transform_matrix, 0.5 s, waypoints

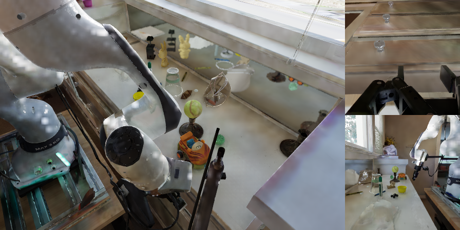R 234 -393 -14, 31 -1 -95, 1 100 -1, 57. Camera 57 -613 587, 45 57 -69, 79 -62 0
matrix: -0.952 0.009 0.307 0.234 0.006 1.000 -0.009 -0.393 -0.307 -0.007 -0.952 -0.014; gripper: 0.057

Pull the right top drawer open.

matrix: -0.884 -0.006 0.468 0.262 0.001 1.000 0.016 -0.482 -0.468 0.014 -0.884 -0.141
